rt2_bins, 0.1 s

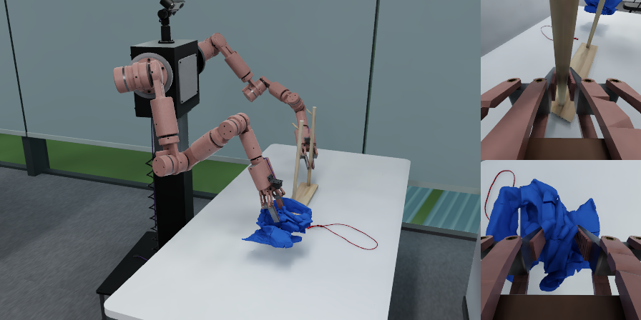R 549 -476 150, 41 -7 -91, -34 -94 -9, 42. L 602 78 122, 25 -78 -57, -95 -31 1, 15. Base. Camera 731 -1849 843, -21 92 -34, 97 22 0

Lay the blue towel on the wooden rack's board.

0 121 138 129 128 128 131 255 128 128 128 128 128 128 255 128 128 128
